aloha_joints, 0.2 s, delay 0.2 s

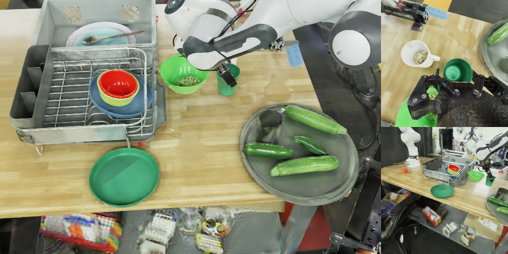R joints -11 61 2 -65 -28 107 -48, 666 -211 59, -32 -39 -86, -78 63 0, 86. Camera 285 673 941, 33 -56 -76, -86 -51 0
[-0.184, 1.062, 0.042, -1.130, -0.493, 1.872, -0.837, 0.98]

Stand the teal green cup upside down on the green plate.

[-0.187, 1.018, 0.035, -1.200, -0.492, 1.906, -0.835, 0.41]
